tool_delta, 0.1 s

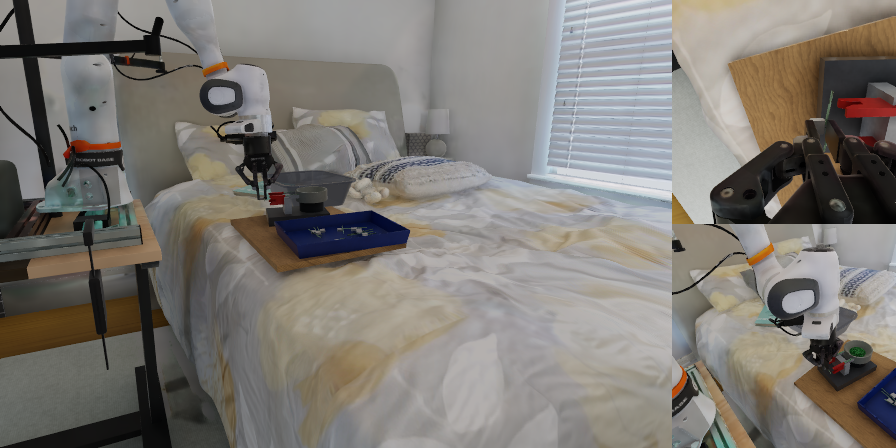R -209 235 1219, 5 100 -2, 98 -4 19, 16. Camera 344, 0 25 97, 100 0 0

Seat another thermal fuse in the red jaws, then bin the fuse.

R498500501502501499484
